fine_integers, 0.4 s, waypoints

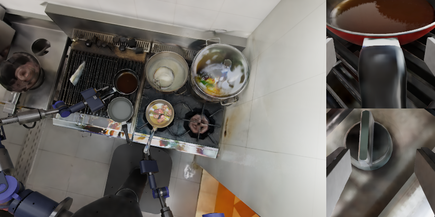R 235 -36 -100, 83 42 -37, 0 67 75, 45. L 600 286 67, 68 -65 -35, -70 -71 -5, 62. Camera 388 -138 1240, 14 3 -99, 19 -98 0
23484,-3643,-10046,4804,20111,9017,4488,59986,28551,6734,21074,-9068,14998,6170

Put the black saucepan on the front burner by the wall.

23473,-3631,-10056,4822,20111,9027,4462,60119,28209,6977,21105,-9151,14842,0
